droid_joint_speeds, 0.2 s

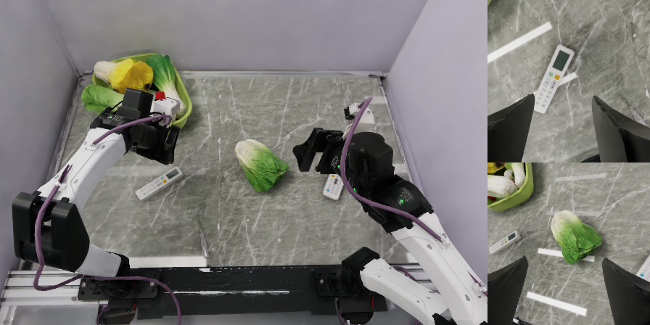R joints 30 45 55 -33 10 26, 243 -175 300, 88 32 -36, 20 -92 -33, 86. L joints -15 84 68 -45 10 8, 316 205 160, 43 -28 -86, -44 -90 7, 64. Camera -186 11 961, 51 -3 -86, -2 -100 3

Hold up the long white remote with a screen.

[0.00, 0.00, 0.00, 0.00, 0.00, 0.00, 0.00, -0.11, 0.63, 0.38, -0.56, -0.27, 0.63, 0.26]
